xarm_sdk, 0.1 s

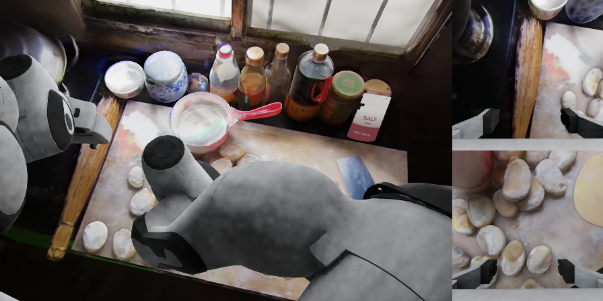R 321 179 82, 0 1 -100, -55 -83 -1, 78. L 401 455 132, 0 0 -100, 17 -99 0, 78. Camera 85 23 889, 44 9 -89, 20 -98 0
right.set_servo_cartesian([320.7, 178.9, 82.5, -179.5, 0.3, -33.4])
right.set_gripper_position(845)
left.set_servo_cartesian([400.8, 455.2, 132.2, 179.8, -0.1, 9.9])
left.set_gripper_position(850)

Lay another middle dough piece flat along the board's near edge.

right.set_servo_cartesian([391.8, 149.9, 92.8, -181.7, -6.5, -20.0])
right.set_gripper_position(850)
left.set_servo_cartesian([400.9, 455.2, 132.2, 179.8, -0.1, 9.8])
